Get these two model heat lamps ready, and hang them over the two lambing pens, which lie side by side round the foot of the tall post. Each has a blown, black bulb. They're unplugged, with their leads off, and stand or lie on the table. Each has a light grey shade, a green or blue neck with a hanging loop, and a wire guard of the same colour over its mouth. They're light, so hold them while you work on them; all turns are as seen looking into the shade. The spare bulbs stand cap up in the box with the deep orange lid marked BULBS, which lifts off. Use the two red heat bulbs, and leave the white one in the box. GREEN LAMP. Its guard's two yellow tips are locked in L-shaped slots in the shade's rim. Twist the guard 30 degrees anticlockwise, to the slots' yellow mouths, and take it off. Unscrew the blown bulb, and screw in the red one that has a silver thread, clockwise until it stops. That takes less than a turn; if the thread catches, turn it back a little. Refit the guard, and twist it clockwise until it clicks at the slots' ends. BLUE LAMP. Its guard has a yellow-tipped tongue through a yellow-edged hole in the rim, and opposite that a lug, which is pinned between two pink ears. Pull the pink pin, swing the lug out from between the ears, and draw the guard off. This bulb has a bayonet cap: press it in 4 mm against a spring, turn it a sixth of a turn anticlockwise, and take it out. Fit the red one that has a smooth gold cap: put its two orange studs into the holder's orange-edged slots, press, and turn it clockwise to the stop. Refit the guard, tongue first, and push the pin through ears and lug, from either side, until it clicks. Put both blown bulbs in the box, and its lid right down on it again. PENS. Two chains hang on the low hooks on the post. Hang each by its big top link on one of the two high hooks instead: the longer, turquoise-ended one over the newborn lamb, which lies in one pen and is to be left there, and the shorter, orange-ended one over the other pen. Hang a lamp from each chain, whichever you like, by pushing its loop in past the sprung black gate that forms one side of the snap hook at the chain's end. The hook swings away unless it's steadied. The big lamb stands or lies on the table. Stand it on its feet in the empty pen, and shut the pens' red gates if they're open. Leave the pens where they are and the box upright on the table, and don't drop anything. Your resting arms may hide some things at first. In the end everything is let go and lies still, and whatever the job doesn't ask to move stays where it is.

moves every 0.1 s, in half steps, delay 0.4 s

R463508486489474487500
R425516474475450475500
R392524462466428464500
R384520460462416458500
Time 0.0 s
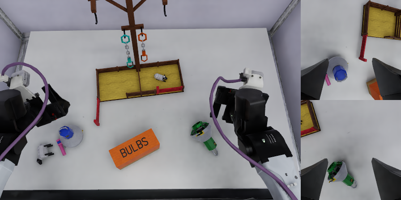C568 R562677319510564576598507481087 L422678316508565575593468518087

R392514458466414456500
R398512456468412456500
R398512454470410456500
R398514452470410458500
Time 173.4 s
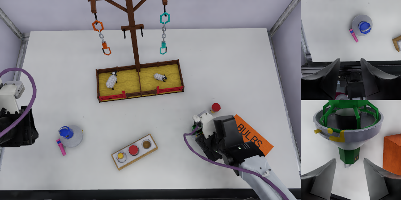C568 R553717292483591537583493555055 L412665291502588547600498499041

R491512510
R491510512
R491516512
R491516512
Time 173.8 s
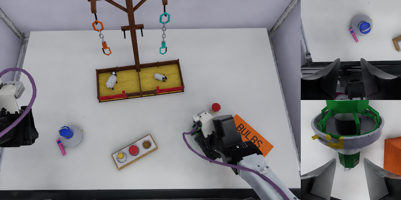C568 R553719293483591537584493555055 L412665291502588547600498499041

R491510510
R494504508
R494500506
R494500504
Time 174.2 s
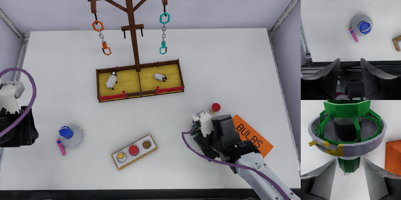C568 R552721294483591538584493554055 L412665291502588547600498499041

R496500504
R496500504
R496500502
hold
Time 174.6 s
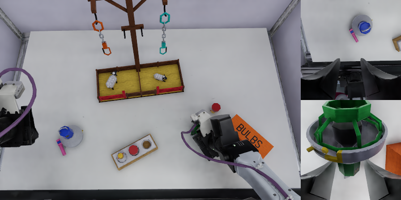C568 R552722295483591538584493554055 L412665291502588547600498499041

hold
hold
hold
R500500500500500500460
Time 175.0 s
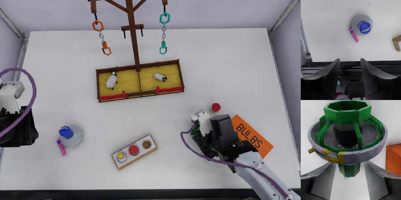C568 R552722295483591539583492555055 L412665291502588547600498499041

R500500500500500500460
R500500500500500500460
R500500500500500500465
R500500500500500500465
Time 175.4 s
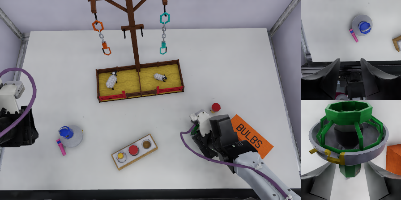C568 R551722295483590539584492554050 L412665291502588547600498499041

R500500500500500500465
hold
hold
hold
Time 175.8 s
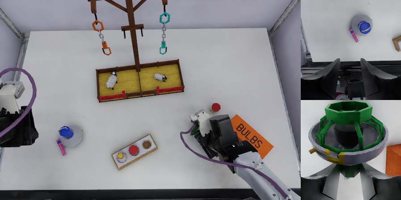C568 R551722295483590539584492554036 L412665291502588547600498499041

hold
R496474500
R492446500500504500490
R464442504500516500490
R435440517502528500490
R441456523506526502490
R439474523504536502490
R443486521502544500490
R447484523502540498490
R438482529506538500490
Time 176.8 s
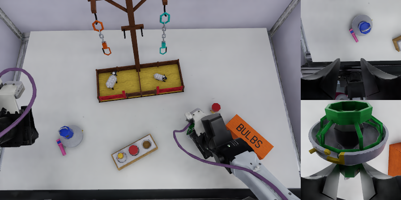C568 R545716294484591539585492552036 L412665291502588547600498499041

R452484529508538502490
R456490528508536500490
R467490522506528500490
R481496523506520500490
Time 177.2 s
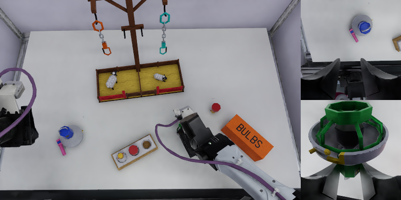C568 R535717295491592538591493540036 L412665291502588547600498499041

R493498522508514500490
R497502522508510498490
R495504522508506500490
R495508520508504500490
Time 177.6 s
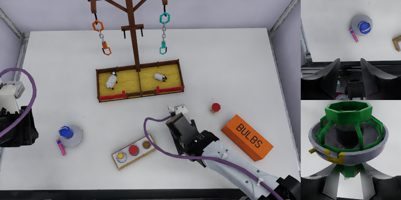C568 R529718296496592539596493528036 L412665291502588547600498499041

R495506518508504500490
R499508514508502498490
R499510512506502498490
R501508512506502498490
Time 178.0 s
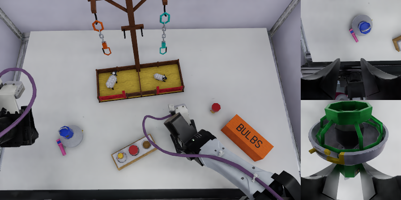C568 R529720297497592540597493524036 L412665291502588547600498499041

R501504512506502498490
R501502510
R504502508
R504500508
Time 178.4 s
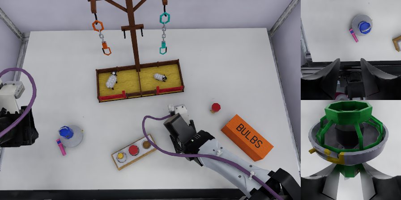C568 R528721298497591541597493524036 L412665291502588547600498499041

R504500506
R504500506
R504500504
hold
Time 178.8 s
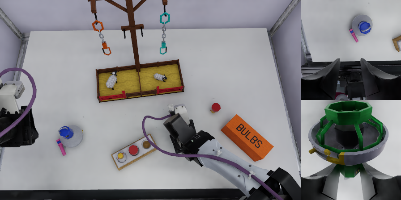C568 R528722298496591542597493523036 L412665291502588547600498499041

hold
R502500502500500498523
R502500502500500498523
R500500502500500498521
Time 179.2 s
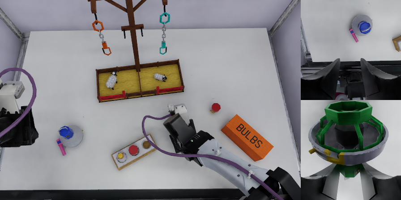C568 R528722299497590543597493523036 L412665291502588547600498499041

hold
R496496500
R496496500
R496496500
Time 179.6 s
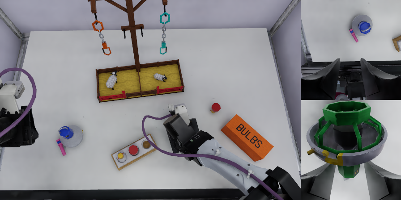C568 R529722299498590543597491522056 L412665291502588547600498499041

R497462484 L548496499495530514500
R498430466 L596494499493558526500
R514396461498502504500 L636496497488584535508
R532376462500508506500 L638496497490588542508
R570378474498514506500 L622500497494584546506
R597394475492518504500 L618506496495584548500
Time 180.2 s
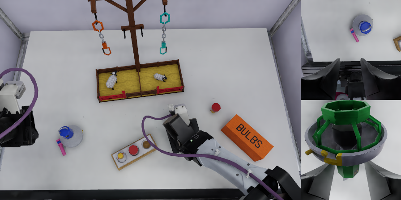C568 R529721298499591542597490523058 L414665291502589546600501493041

R619404478488518503500 L618512498498588546500
R617406476488514505500 L618514502500588546500
R610404474492508506500 L620520504502592544508
R604402474494504506500 L622524505502594544508
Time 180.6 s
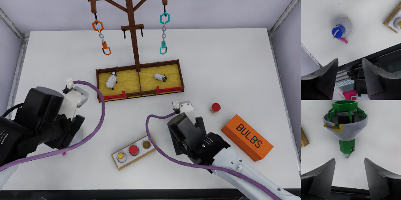C568 R532703296496588547598494520058 L439666290508592537583515446049

R599404475496502506500 L624530505504596542510
R597404477498500506500 L628534507506598542505
R593406477500500506500 L632540509506598540500
R591404477502498506500 L636544511508600538500
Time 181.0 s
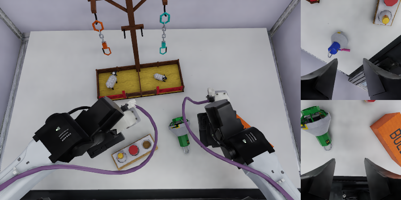C568 R551687297500588547600498504058 L459671289504595531544526414053

R555436477500492506500 L636550511508600536500
R521470479496488504500 L634552511508600536500
R491504481492484504500 L634556509510600537500
R485510485492486506500 L636558509510600537500
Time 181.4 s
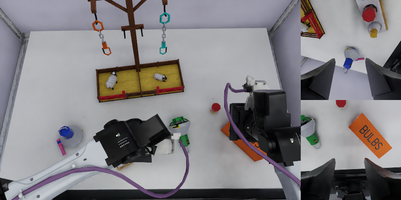C568 R566673298502587549600500496058 L476678289499596528500528404060

R488506491496490504500 L632566507510600537500
R488506493496490504500 L630568507510598537500
R492504496498494504500 L626572507510596535500
R494504496 L626574507512596535500
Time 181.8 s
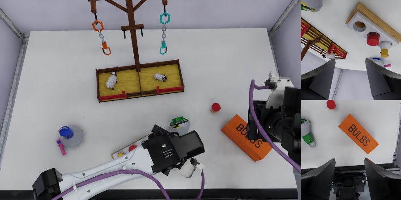C568 R575664296504586551600500493058 L499691290495595530446523419060

R496504498 L588548503511570527500
L552518501507546516500
L520490501506524508500
L512476503506514502500
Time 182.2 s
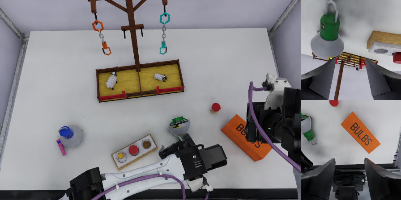C568 R574664295500587550600501497058 L519704292494594535413512452060

L510476501506510500500
L508478500504506500500
L506480500
L504482498
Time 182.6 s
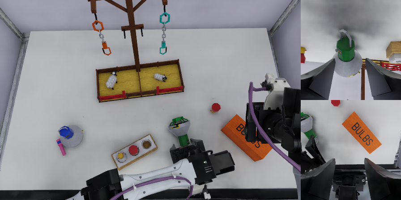C568 R573665295499587550600502498058 L527711292495593537404505473060

L496494496
L492500494
L494500496
L496500498
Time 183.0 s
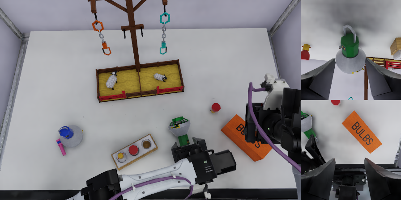C568 R573665295499587549600502498058 L529709293497592539403507476060

hold
hold
hold
hold
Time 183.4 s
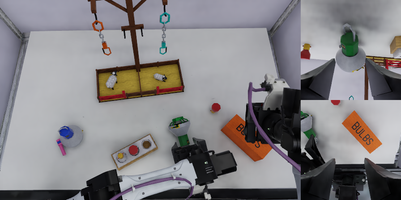C568 R573665295499587549600502498058 L528709292496592539403506476060

L501518510
L501534518498498496500
L501546524498498496500
L499554524496498496500
L499544522
L499534516
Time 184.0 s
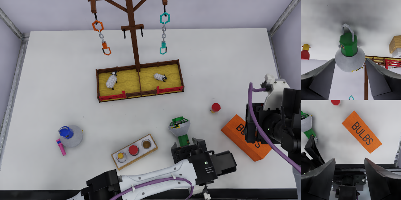C568 R573665295499587549600502498058 L528709292495592539403505476060

L502528508
L500528502
L498528502
L496534506
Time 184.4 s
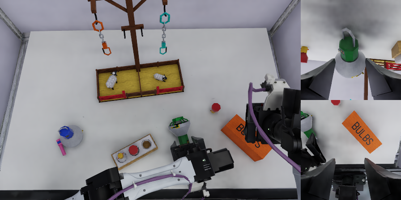C568 R573665295499587549600502498058 L528712295497592539403507475060

L496536508
L495536510
L498530506
L498528506
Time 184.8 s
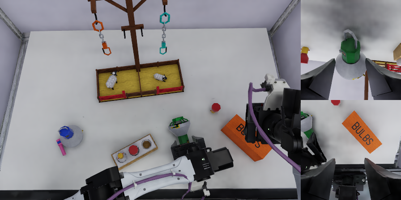C568 R573665295499587549600502498058 L528713295498592539403508476060

L500528506
L498530508
L496532508
L494528506
